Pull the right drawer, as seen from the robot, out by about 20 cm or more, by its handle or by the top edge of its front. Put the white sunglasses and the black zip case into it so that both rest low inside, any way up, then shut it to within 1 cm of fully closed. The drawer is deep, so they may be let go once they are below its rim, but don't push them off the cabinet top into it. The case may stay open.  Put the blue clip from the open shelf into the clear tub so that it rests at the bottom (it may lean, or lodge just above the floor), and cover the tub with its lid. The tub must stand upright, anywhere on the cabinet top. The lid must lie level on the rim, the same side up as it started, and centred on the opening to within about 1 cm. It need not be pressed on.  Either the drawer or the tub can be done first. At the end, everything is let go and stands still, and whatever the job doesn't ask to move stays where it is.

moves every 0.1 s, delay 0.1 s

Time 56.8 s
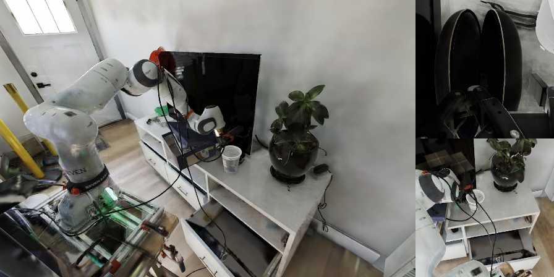C532 R522673466529595492429516431050e425536433

R498493504501497499460
R495484506500495499460
R496480507508492494468
R497476509516491490476
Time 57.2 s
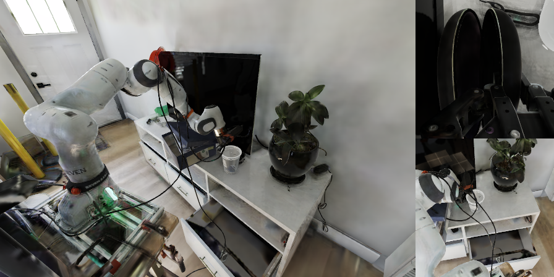C532 R523672468531595495432519430023e426535431

R495469505521494486477
R495460500522499484477
R493445501522504484490
R489434504522507486490
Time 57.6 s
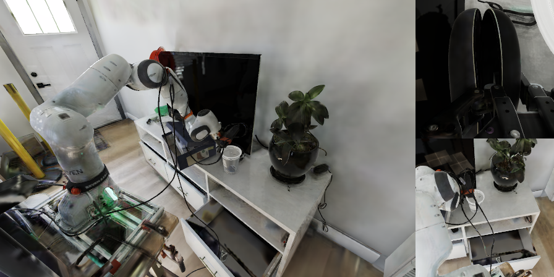C532 R524667471546587518438546437023e433530424

R475430514521508492490
R462431522519507497490
R451433526513504504490e476438487
R444435528509501508490e463433492
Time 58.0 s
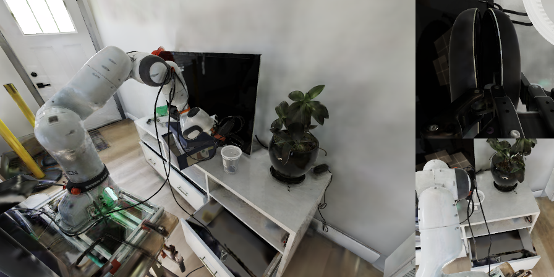C532 R520650477555578530436562455022e437520416

R442440517503498512490
R443445505497496515490
R447453484492495516490
R450457467489496515490
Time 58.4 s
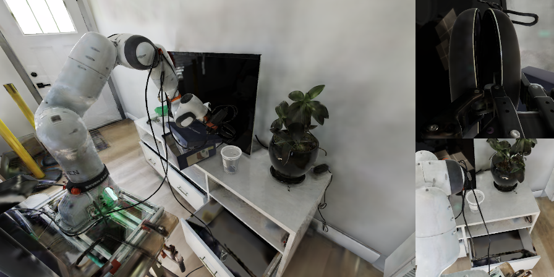C532 R508635485545582534431557454022e428505414

R451466450487497513490
R450473438485498511490
R450484427485500509490
R449491421486502508490
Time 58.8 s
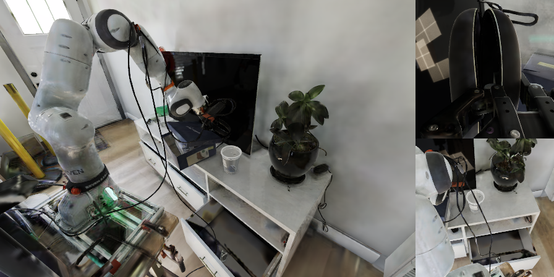C532 R500627471537590523428543446022e414492411

R449501417487503508490
R449509414487504507490
R451519415487503507490
R453526417488503507490e491487485
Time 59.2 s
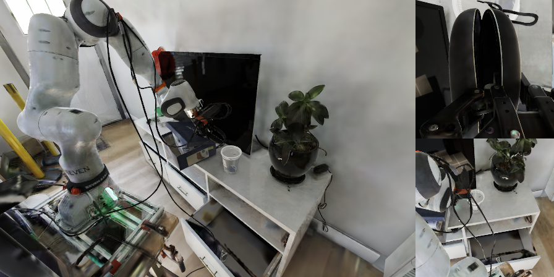C532 R491629448534594509424532443022e406487409

R457536424488502507490
R463542428489501506490
R471552436489500507490
R477563441489499507490
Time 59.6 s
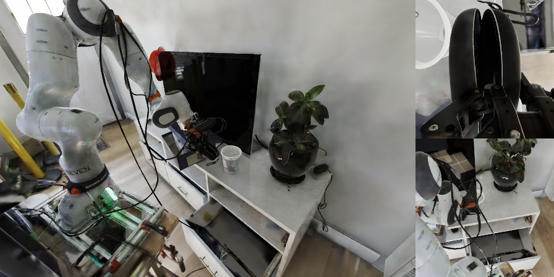C532 R480641427527596496422520441022e409489409

R485575447490497508490
R491583452491495509490
R497592458494493510490
R502598463496492511490
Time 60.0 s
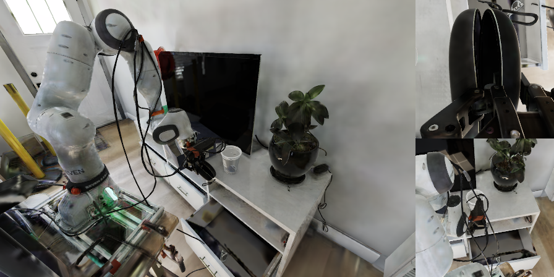C532 R476663411518598488422507438022e425501412

R506603468499492511490
R507607471501492511490
R509608475503491510490
R509609478504490510490
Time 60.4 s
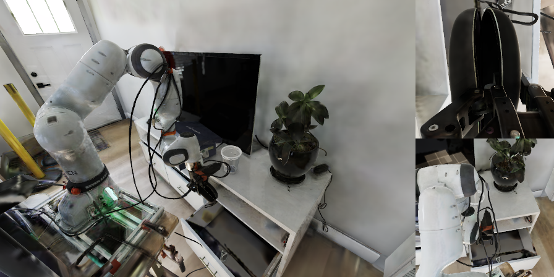C532 R477692401506599488426496433022e445525407

R510607482505490509490
R510606485505490508490
R510601488504490508490
R510597491504490508490
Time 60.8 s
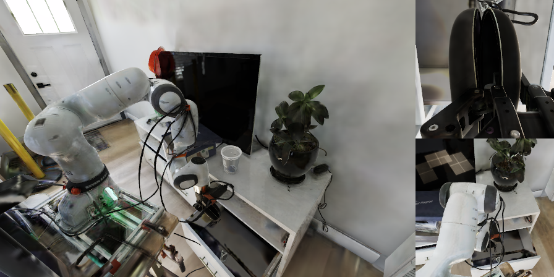C532 R480721395499600492431493427022e457551396

R510588494503490508490
R510580496503490507490
R509565497502491505490e490567469
R507554498502492504490e488556473
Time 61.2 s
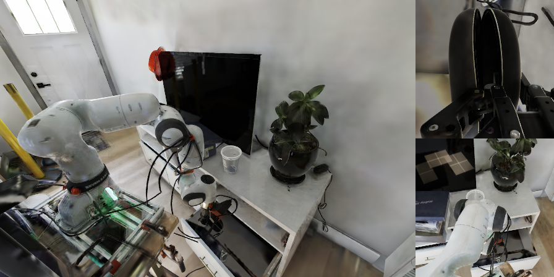C532 R482744394492600495438491422022e458572387

R504536498501495503490
R502521498500497502490
R500511500499497502490
R497504501499497502490
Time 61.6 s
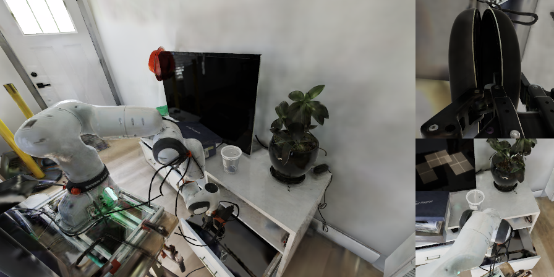C532 R484752393492600497439492421022e456582382

R495502501499497503490
R494501499499497503490
R494501498499498502490
R496501498
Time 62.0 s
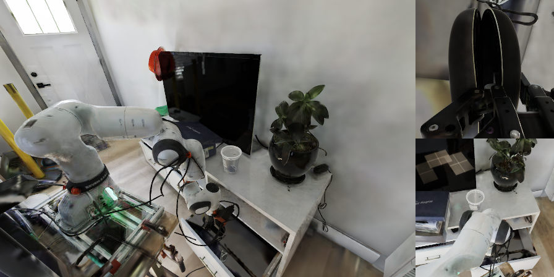C532 R484753393490599496441491420022e456583381

R497501498
R498500498
hold
hold
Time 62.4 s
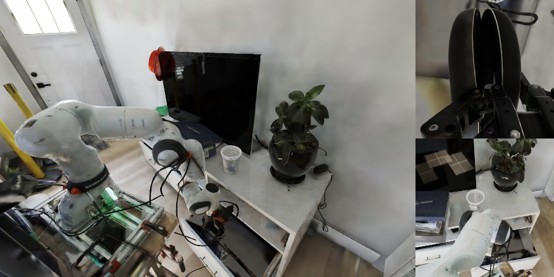C532 R483753393490599496442491419022e456583381

hold
hold
hold
hold
R500499500499500500529
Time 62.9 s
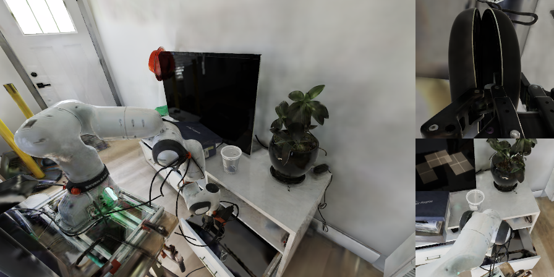C532 R483753393490599496441491420022e456583381

R500499500499500500529
R500499500499500500529
R500499500499499500521
R500491496496504501512
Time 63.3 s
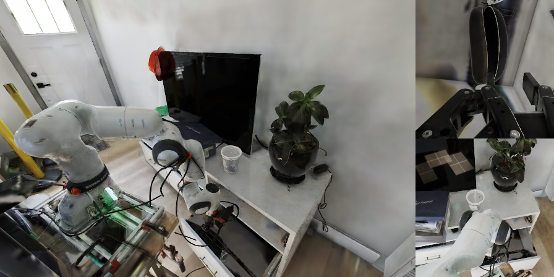C532 R483753393490599496441491420048e456583382

R500484493492508503500
R499472486486516503500
R498461481481523502500
R496452475477529499500
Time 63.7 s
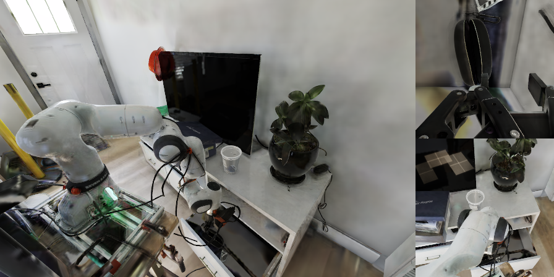C532 R484749389487598487431482430052e455579388

R493447470474533496500
R489448464474537490500
R486450460475538486500
R481459454478539481500
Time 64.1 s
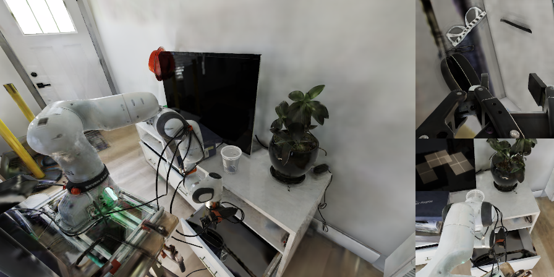C532 R485737380488594467410475463052e452571403

R479467450481538477500
R478480448488537473500
R479490447493534470500
R481503447499532471500
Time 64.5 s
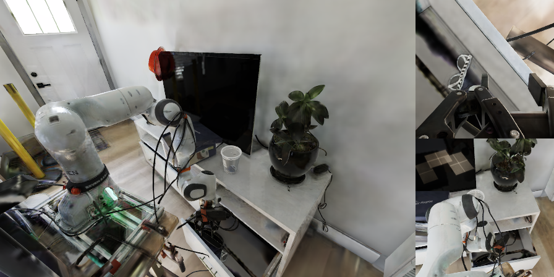C532 R480730366495590457400496504052e446569413

R484513447503530472500
R488522456508527476500
R491529465513525480500
R498529477516522486500
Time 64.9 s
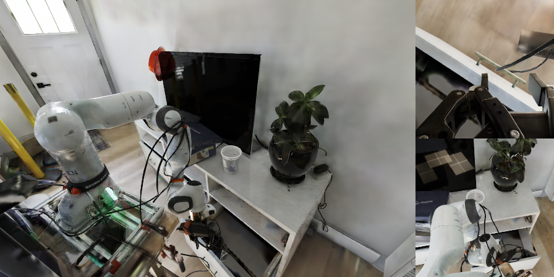C532 R475734352506592460407519531052e448574405

R506528485517519489500
R516521498517516491500e525508426
R522514508517515491500
R524508516516514491500
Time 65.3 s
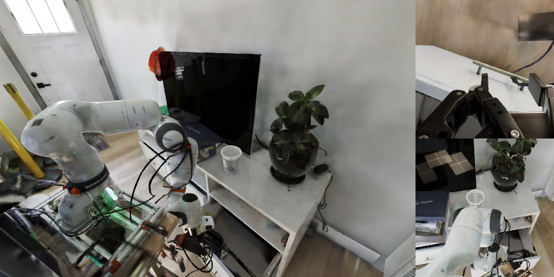C532 R476740348507596474416520550052e457577386

R524504522515514492500
R530501530516514494500
R538499537516513495500
R549498546518512495500
